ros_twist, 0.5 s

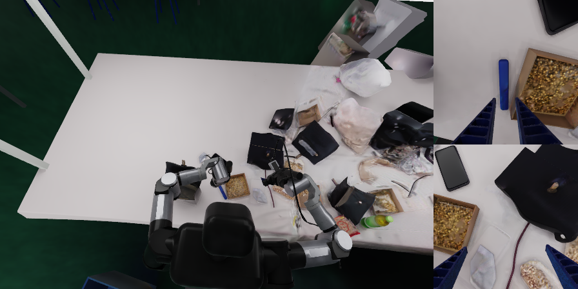R 431 -287 191, 49 31 -81, 54 -84 1, 103. L 375 -2 87, 3 -3 -100, 51 -86 4, 28. Camera 18 12 1338, 46 2 -89, 7 -100 1

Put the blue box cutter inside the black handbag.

right_twist: {linear: {x: 0.000, y: 0.000, z: 0.000}, angular: {x: 0.00, y: 0.00, z: 0.00}}
right_gripper: {position: 0.103}
left_twist: {linear: {x: 0.000, y: -0.001, z: -0.076}, angular: {x: -0.01, y: 0.01, z: -0.04}}
left_gripper: {position: 0.029}
